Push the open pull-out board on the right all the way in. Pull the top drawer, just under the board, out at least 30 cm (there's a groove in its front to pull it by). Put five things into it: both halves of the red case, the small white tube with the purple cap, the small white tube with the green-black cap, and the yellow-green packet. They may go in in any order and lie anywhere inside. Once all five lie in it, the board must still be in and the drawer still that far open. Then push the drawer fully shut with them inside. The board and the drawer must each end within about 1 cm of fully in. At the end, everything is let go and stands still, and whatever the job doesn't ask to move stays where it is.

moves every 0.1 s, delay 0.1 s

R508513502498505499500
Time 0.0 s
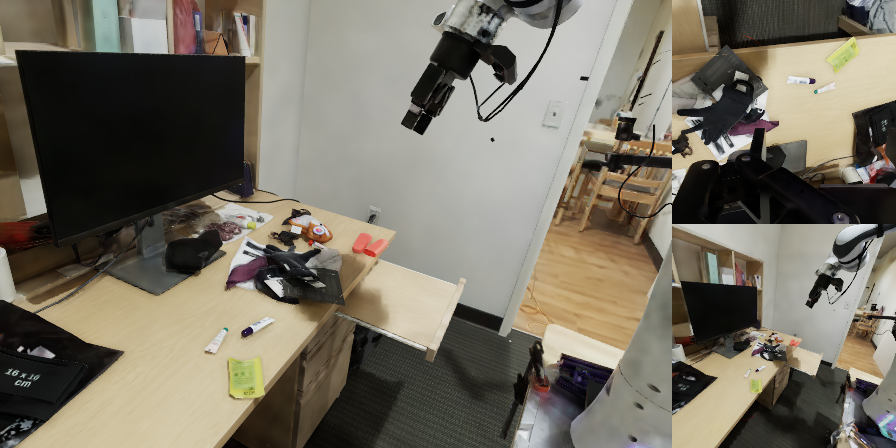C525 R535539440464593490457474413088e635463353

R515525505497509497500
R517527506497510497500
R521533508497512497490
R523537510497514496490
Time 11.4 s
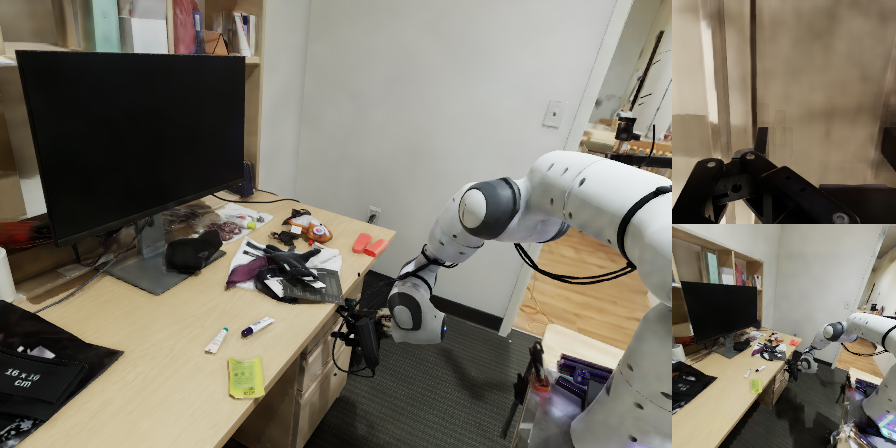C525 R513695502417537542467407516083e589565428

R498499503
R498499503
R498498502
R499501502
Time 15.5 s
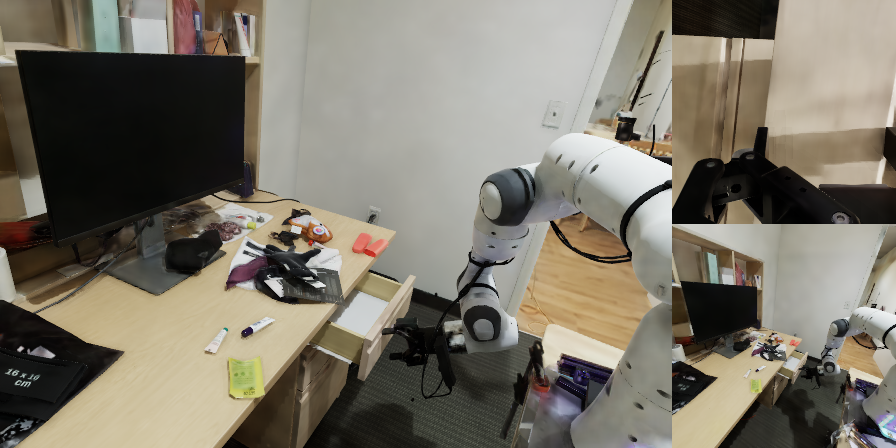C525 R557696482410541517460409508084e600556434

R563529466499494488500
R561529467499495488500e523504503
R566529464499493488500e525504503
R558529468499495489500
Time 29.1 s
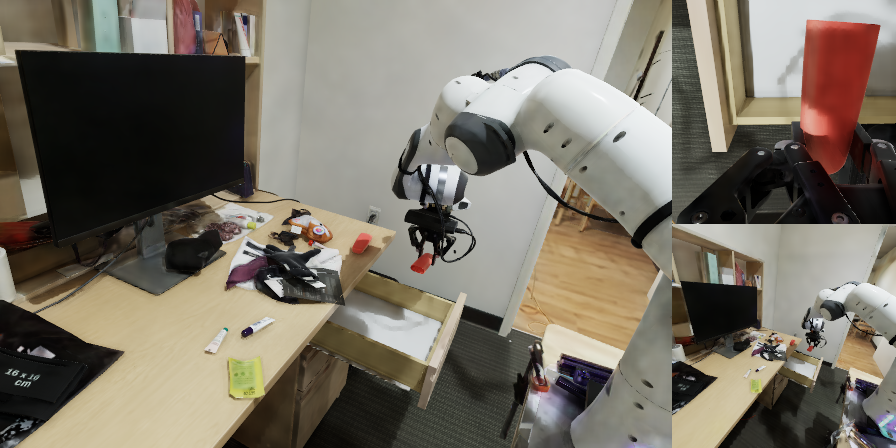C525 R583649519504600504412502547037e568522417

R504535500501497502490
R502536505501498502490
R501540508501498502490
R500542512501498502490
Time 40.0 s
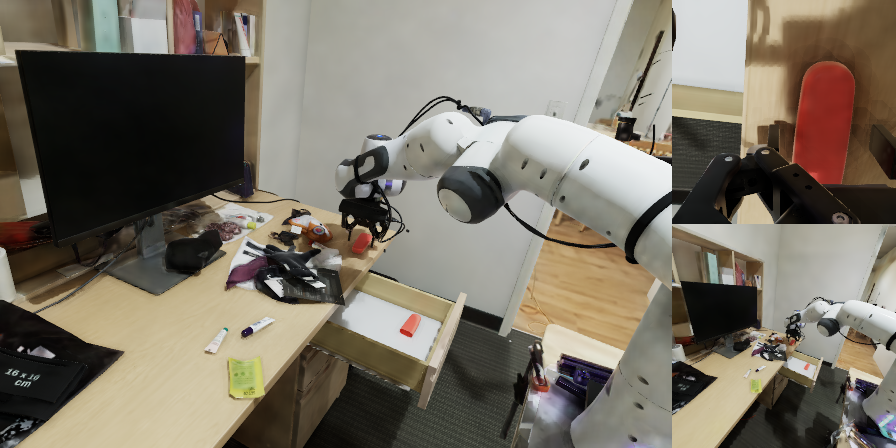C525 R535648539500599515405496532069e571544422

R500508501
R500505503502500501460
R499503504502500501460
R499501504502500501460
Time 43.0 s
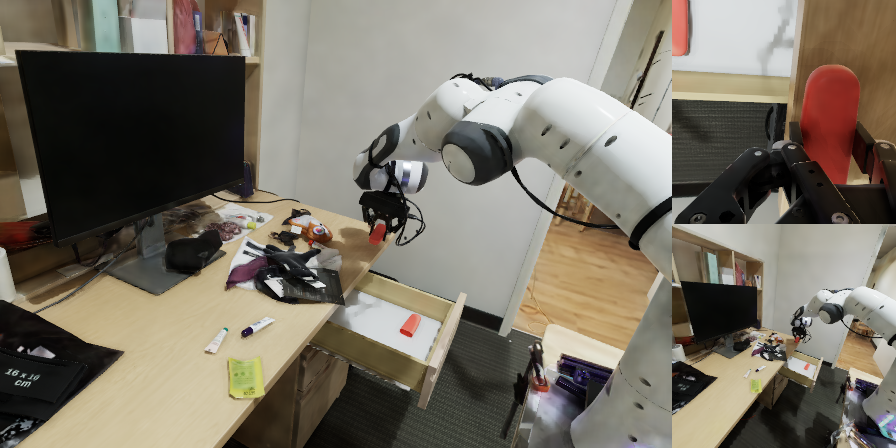C525 R550640536495598521408487537040e569524418

R542493457500503507490
R537500461500502507490
R533508466501501507490
R529512472501501506490
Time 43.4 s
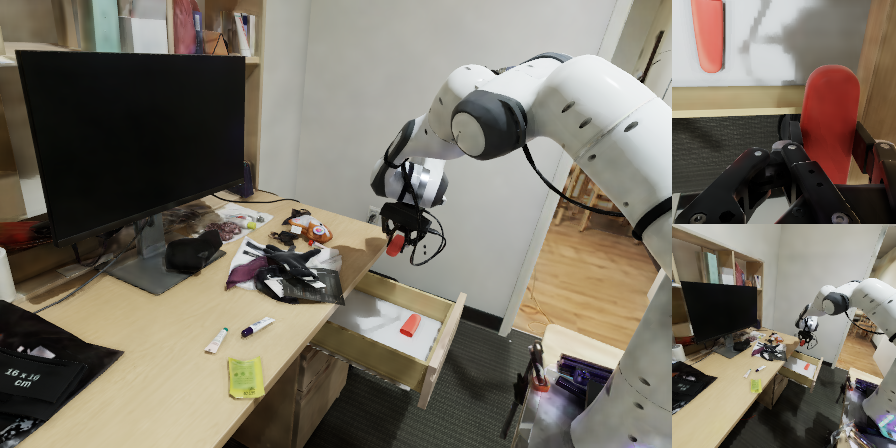C525 R562644527491597523411482541040e571517417

R519520480501500505490
R510525488500500504490
R502529495
R499534501
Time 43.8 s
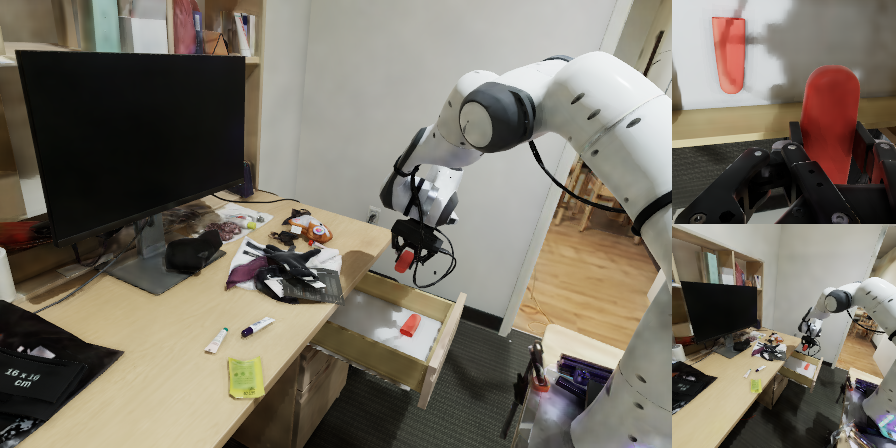C525 R567654521488597522412479543040e574518420

R497539507
R496541511503498501490
R496543514503498501490
R496544515503498501490
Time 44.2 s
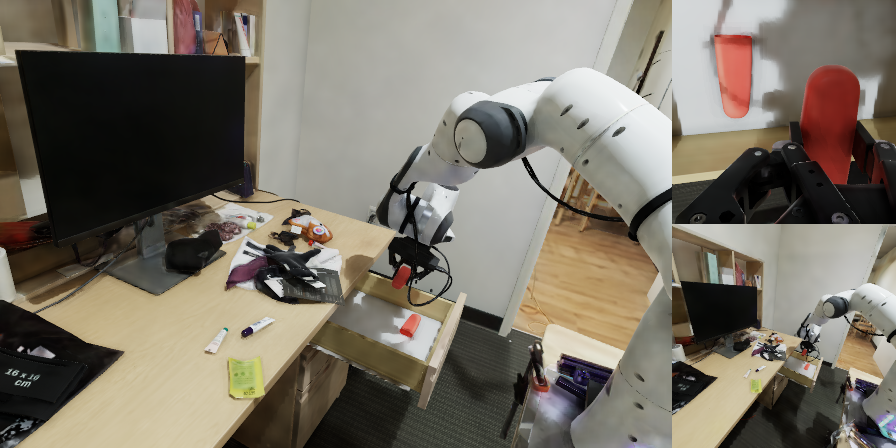C525 R566668519488597521412479543040e575527422

R495543516503498501490
R495543517503499501490
R494541517503499501490
R495537517503499501490
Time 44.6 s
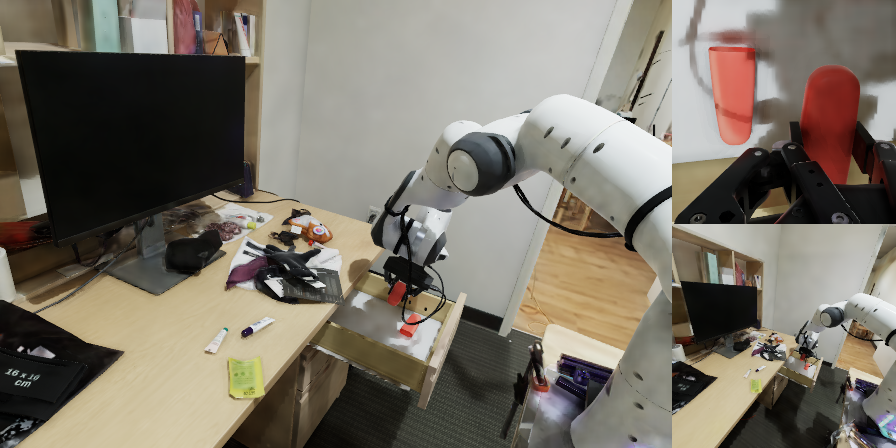C525 R566682519488597521411480542040e575540425

R495528517503500502490
R496522517503500502490
R496517516502500502490
R496513515
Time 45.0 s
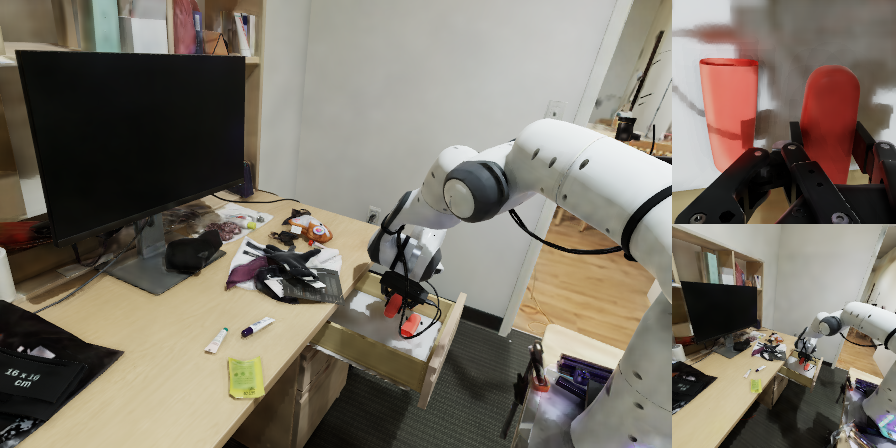C525 R565692520488597522411480541040e576550425

R496510514
R497508512
R497506511
R498505511
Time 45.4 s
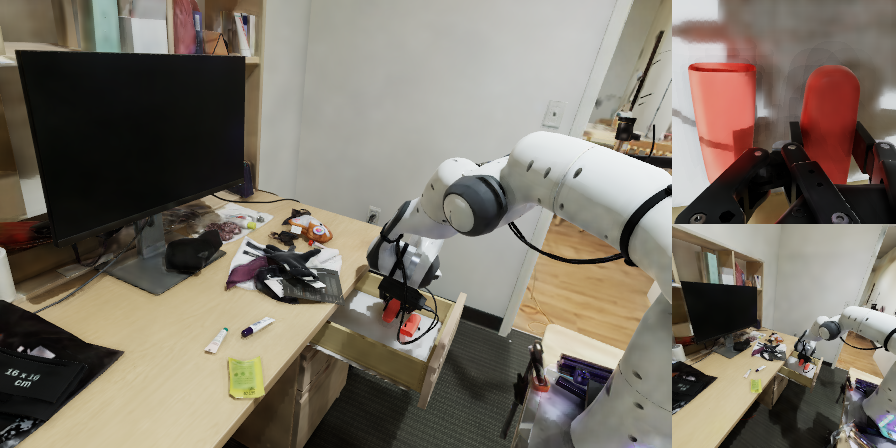C525 R565697521488597523412479542040e578556425

R498504511e509510503
R498504510e510510503
R499502510
R500499510
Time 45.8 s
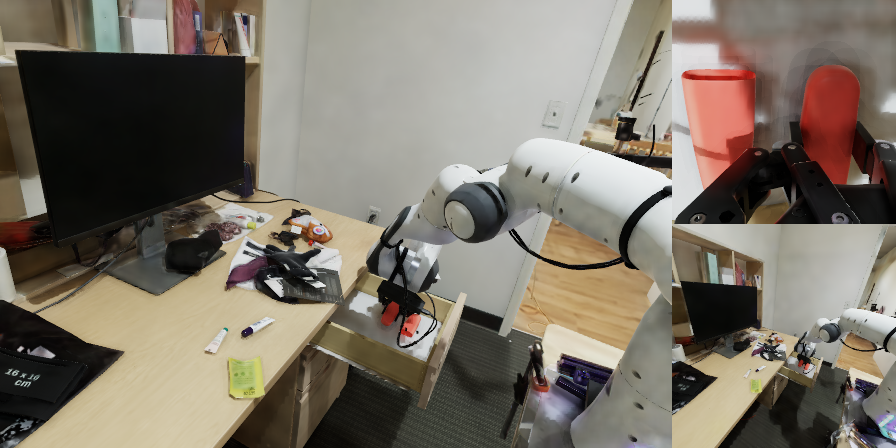C525 R565700521487597522412478542040e579559425

R499496510
R498494510
R498494509
R499495507
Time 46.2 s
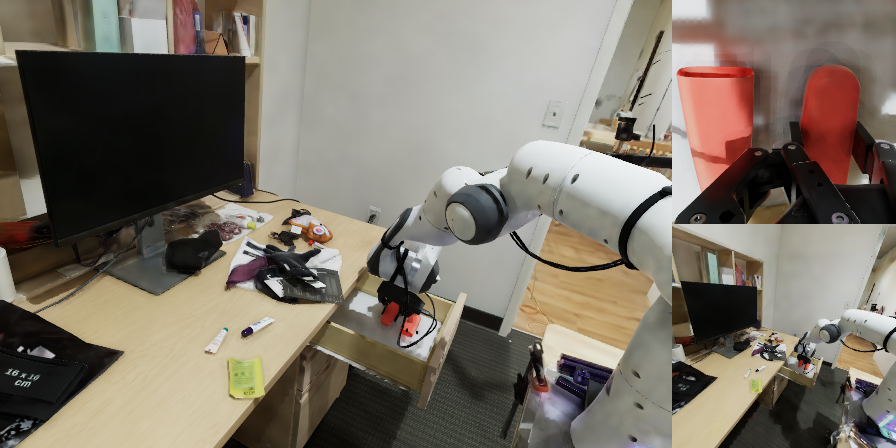C525 R564700522487596523412478541040e580559426

R501497504
hold
hold
hold
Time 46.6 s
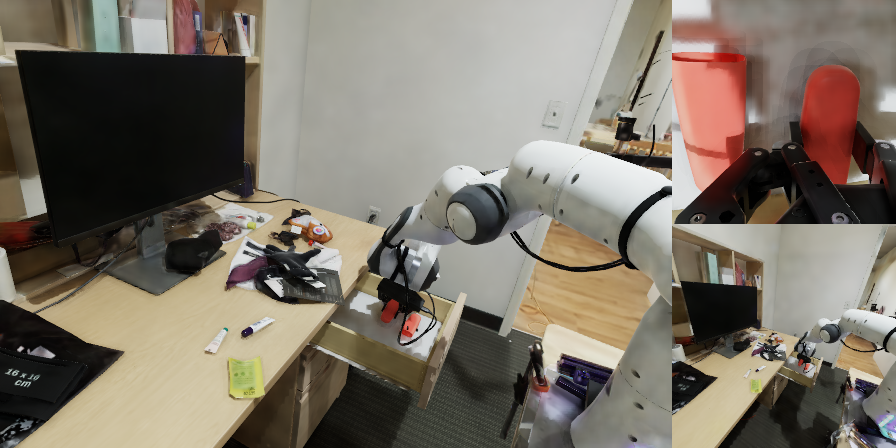C525 R565699524487596524412478541040e580559426

hold
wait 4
R499500499500500500519
R500500499500500500519
R500500499500500500519
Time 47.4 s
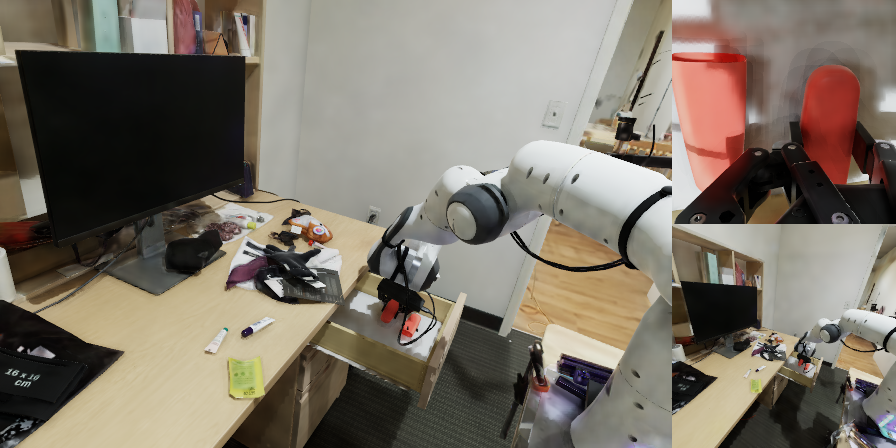C525 R564699524487596524412478541046e580559426

R500500499500500500512
hold
hold
hold
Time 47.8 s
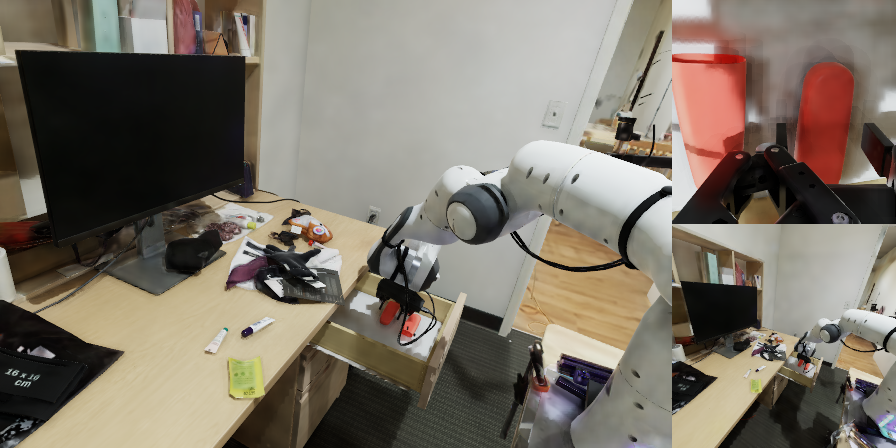C525 R564699524486596524412478541059e580559426

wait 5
R500485499
R500471499
R502451498
R503435497
R505423493
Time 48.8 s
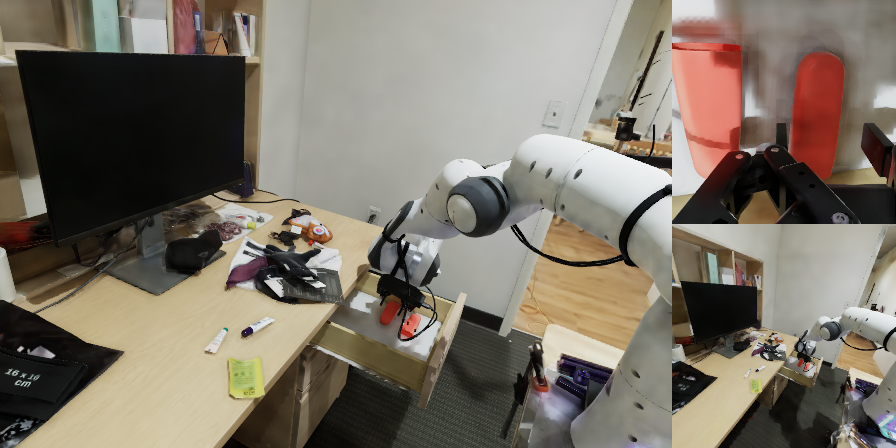C525 R565691525487596524412477541059e579552426

R506417488
R508416484
R510416481
R509418477497500499500
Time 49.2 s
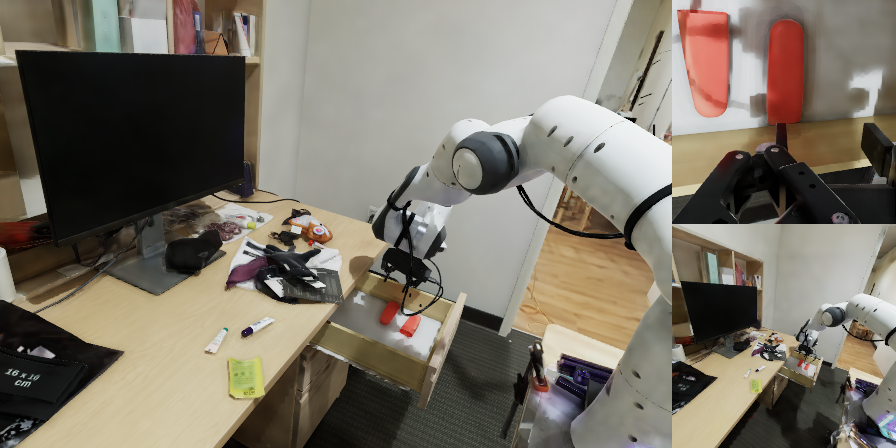C525 R565669527486595527412476541059e578533425

R506419473496500499500
R495425464495500499500
R485431456494501499500
R477448451494502499500
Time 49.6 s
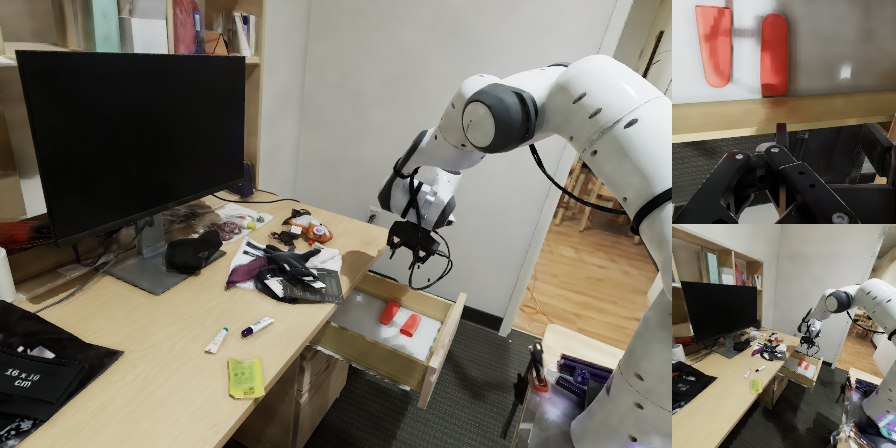C525 R563648523487596525412477540059e575515418

R473463449494503498500
R474475452494503498500
R475484455495504498500
R475488458495504498500
